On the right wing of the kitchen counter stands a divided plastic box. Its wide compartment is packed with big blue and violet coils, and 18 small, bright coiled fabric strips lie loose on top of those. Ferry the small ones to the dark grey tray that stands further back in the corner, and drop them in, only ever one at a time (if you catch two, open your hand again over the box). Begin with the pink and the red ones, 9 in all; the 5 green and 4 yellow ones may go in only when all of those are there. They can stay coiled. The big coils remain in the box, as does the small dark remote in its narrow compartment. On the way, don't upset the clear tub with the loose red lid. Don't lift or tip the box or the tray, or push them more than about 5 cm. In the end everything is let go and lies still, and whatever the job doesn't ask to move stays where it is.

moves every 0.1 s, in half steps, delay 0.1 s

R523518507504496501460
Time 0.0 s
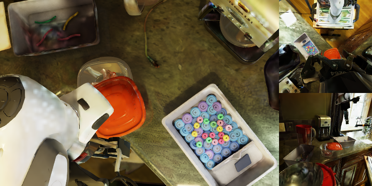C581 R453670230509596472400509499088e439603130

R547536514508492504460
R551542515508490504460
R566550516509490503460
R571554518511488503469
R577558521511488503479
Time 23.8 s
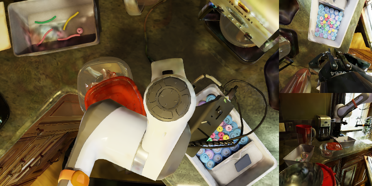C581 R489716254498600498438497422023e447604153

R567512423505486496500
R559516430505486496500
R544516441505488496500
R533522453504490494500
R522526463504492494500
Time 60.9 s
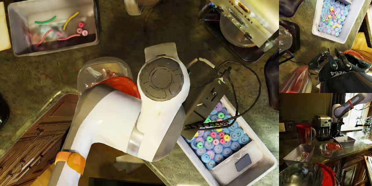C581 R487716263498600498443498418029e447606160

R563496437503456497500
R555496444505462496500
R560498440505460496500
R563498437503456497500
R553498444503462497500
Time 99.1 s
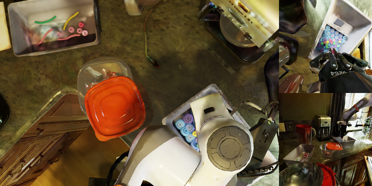C581 R510723241499600502457501410013e450604152

R499480477495506497490
R499482477495504497490
R501482478495504497490
R500482481
R498482488
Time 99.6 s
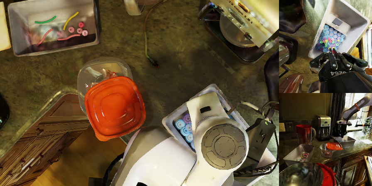C581 R510721240499600500456500410013e449604150

R497488492
R497494497
R496502499
R496504501
R496504501
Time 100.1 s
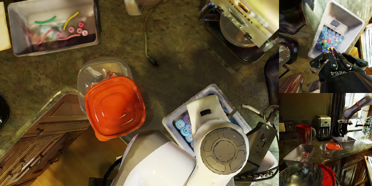C581 R510719238500600500455500411013e448604148

R499504503
hold
R503502503
R503500503
R503500503
R503500503
R503500503
R480492522
R458482539
R444476552
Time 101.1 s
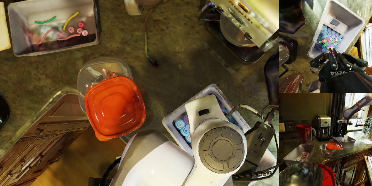C581 R508719239500600500455499411013e448604148

R432476561
R428480562
R425486559
R425490559
R425494561
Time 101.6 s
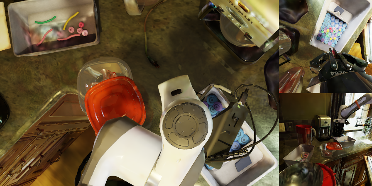C581 R495716250501600501455502411013e446604149

R425498565
R426502569
R424504570
R425506571495502504490
R425506571495502504490
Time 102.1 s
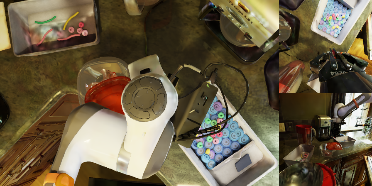C581 R481715260502600502456502410013e445604153

R423504572496502506490
R423504572496502506490
R421504573496502506490
R421504573496502506490
R419506573496502506490
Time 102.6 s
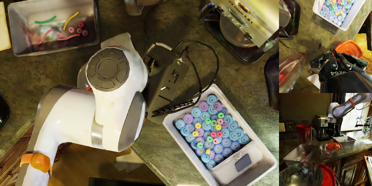C581 R466715272502600502456503410013e444606160

R419506573496502506490
R419506573496502506490
R421506573496502506490
R421506573495502504490
R421506573495502504490
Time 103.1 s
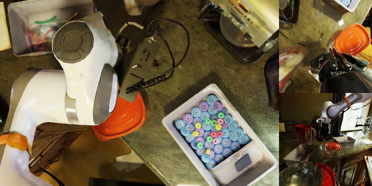C581 R452715283502600502456503410013e442608169

R420508575495502504490
R422508575495502504490
R424508576494502502490
R424508576494502502490
R424508576
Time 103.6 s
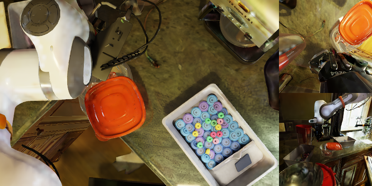C581 R437715295501600502455502411013e440613178

R424510576
R424510576
R427514577
R425518578
R427524577
